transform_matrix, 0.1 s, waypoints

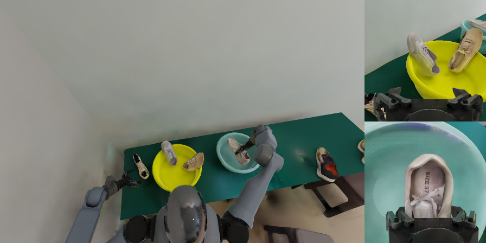R 531 -439 153, -4 35 -93, -46 82 33, 80. L 321 325 257, 60 -55 -58, -63 -77 9, 103. Camera -41 -4 1304, 62 2 -78, 1 -100 -3
right matrix: -0.885 -0.463 -0.045 0.531 -0.448 0.821 0.355 -0.439 -0.127 0.334 -0.934 0.153; gripper: 0.080
left matrix: 0.495 -0.627 0.601 0.321 -0.310 -0.774 -0.552 0.325 0.811 0.087 -0.578 0.257; gripper: 0.103

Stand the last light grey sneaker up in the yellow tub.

right matrix: -0.864 -0.504 0.010 0.531 -0.461 0.797 0.390 -0.436 -0.205 0.332 -0.921 0.186; gripper: 0.040
left matrix: 0.495 -0.632 0.596 0.321 -0.312 -0.770 -0.557 0.324 0.811 0.090 -0.579 0.257
